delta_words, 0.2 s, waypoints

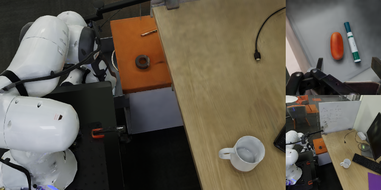R -208 1438 799, 20 84 50, 96 -7 -28, 87. Camera 1121, 0 88 47, 100 0 0

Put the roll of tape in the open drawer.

R right 2 down 1 tipaway 0 open 1
